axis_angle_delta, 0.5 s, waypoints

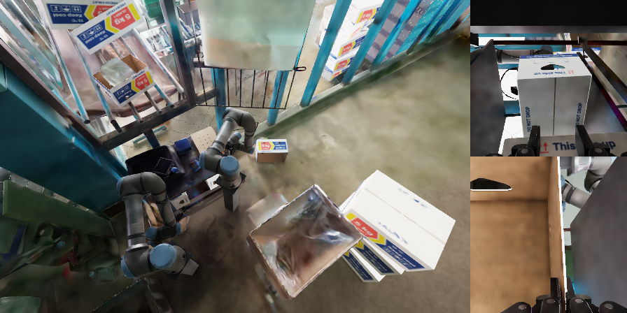R 254 -434 482, 11 99 5, 2 -5 100, 7. L 212 9 414, -7 -99 -8, 0 8 -100, 36. Camera -371 214 2070, 27 -41 -87, -84 -54 0

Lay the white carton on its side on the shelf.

right position: 6.4 14.9 -0.3; rotation: -0.32 -0.95 0.00 1.9; gripper: 0.6
left position: 0.0 0.0 0.0; gripper: 3.6
